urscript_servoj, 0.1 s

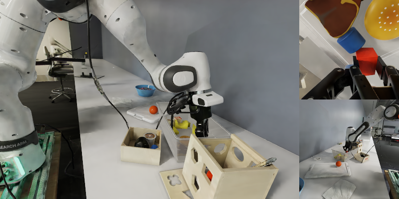R joints -17 27 -7 -108 -12 147 42, 624 -291 32, 12 -25 -96, 81 59 -5, 33. Camera 207 -627 374, 43 84 -33, 90 -44 5
servoj([-0.2889, 0.4761, -0.1186, -1.8773, -0.2153, 2.5606, 0.7287])
rq_move(159)

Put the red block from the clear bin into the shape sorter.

servoj([-0.2796, 0.4017, -0.1143, -1.9021, -0.2155, 2.5074, 0.7302])
rq_move(255)
